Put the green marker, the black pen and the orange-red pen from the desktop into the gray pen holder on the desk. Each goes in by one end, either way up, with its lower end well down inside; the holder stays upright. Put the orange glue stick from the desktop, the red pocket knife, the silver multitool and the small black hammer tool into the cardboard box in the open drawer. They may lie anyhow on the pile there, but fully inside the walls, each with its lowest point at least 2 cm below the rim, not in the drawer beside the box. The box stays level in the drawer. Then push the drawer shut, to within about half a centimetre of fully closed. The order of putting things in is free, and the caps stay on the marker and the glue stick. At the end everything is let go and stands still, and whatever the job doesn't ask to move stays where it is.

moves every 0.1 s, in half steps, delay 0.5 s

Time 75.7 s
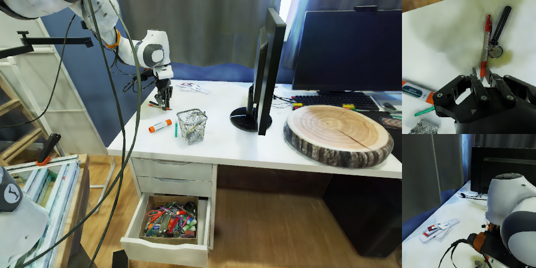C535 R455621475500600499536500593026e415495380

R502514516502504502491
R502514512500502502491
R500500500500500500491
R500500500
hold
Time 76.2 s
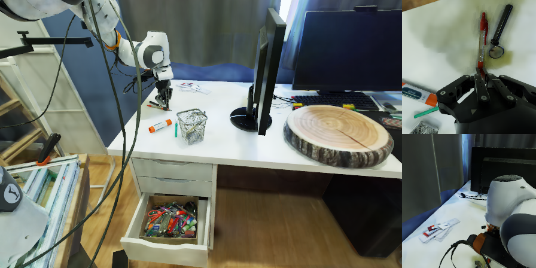C535 R455622475501600499536500593010e415496381

hold
hold
hold
hold
hold
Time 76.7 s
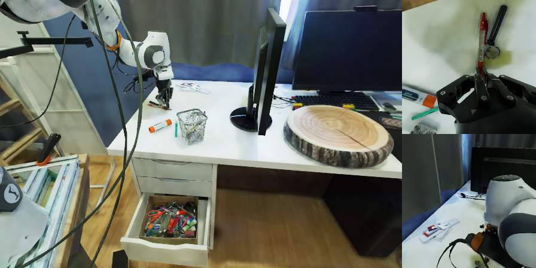C535 R456622477501600500537499593010e415496381

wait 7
R501472494
R503442490498502502491
R517408462495502493491
R531376433492502487491
R545364395485504474491
R530392403485502476491
R529400385484504470491
R534406371480504463491
R548402357479504455491
R553394351480504453491
R534416389488502466491
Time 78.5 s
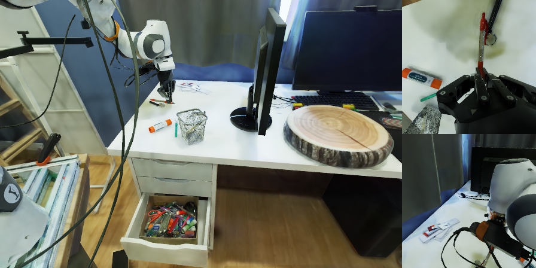C535 R462609472507600498538499592010e412488378

R534416391488502466491
R540412388488502464491
R554402374485502456491e454424436
R553396368487502460491e461418427
R547396365488502466491
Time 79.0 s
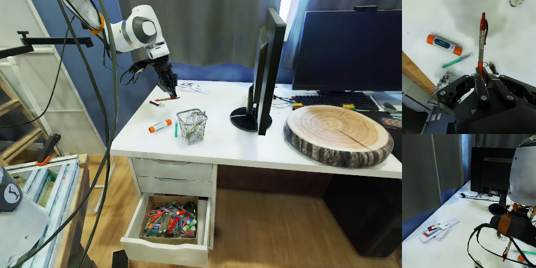C535 R471595452530594484540502591010e401473372

R538406378493500479491
R530418393497500490491
R511444429
R497466457
R490480483506496503491
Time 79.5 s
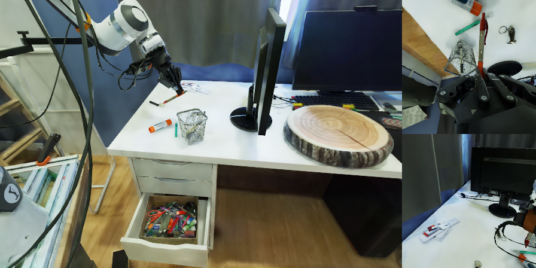C535 R482580432553581474543502590010e392464365

R489486495506496503491
R492486499504494500491
R494486501504494500491
R494488499504496500491
R496490500
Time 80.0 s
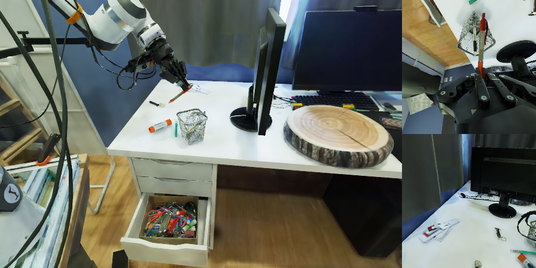C535 R488570417558575469545502589010e390456357

R498494498
hold
hold
hold
hold
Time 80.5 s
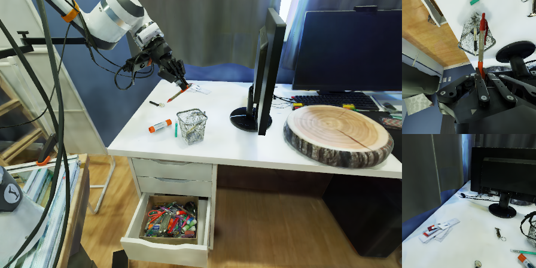C535 R487569417558576471543501590010e391454355

hold
hold
hold
hold
hold
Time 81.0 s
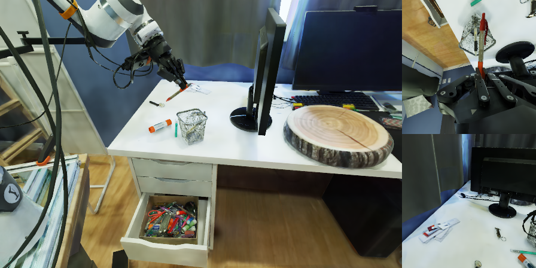C535 R487568416558577472543501590010e392452353

hold
hold
hold
R501500504
R501498504
R501498504
R500498504
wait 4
